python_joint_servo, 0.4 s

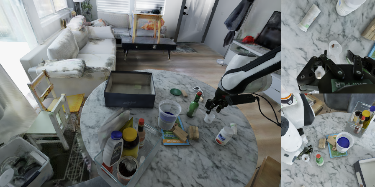R joints -24 14 -2 -135 3 150 -4, 458 -230 79, 0 1 -100, 43 90 1, 66. Camera 339 478 607, 57 -55 -61, -65 -75 8
arm.servo_j([-0.421, 0.237, -0.041, -2.362, 0.054, 2.622, -0.071])
arm.gripper.move(0.066)

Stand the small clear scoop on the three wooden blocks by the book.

arm.servo_j([-0.417, 0.272, -0.043, -2.361, 0.052, 2.655, -0.069])
